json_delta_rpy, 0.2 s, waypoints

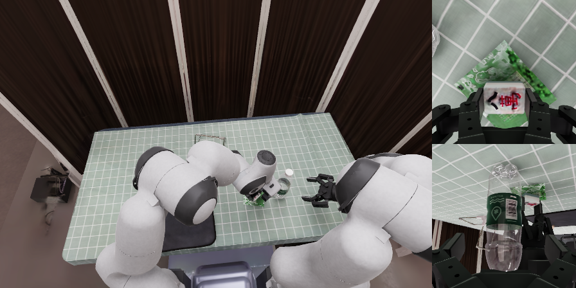R 338 -355 146, 38 78 -50, -90 44 1, 85. L 365 -157 35, 0 0 -100, -63 78 1, 41. Camera -85 20 1101, 57 0 -82, -2 -100 -2

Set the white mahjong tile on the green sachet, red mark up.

{"right": {"position": {"x": 0.1, "y": 0.0, "z": 0.0}, "rotation": {"roll": 0.0, "pitch": 0.0, "yaw": 0.1}, "grip": 0.99}, "left": {"position": {"x": -0.3, "y": 0.3, "z": -0.1}, "rotation": {"roll": 0.0, "pitch": 0.1, "yaw": 0.0}, "grip": 0.08}}
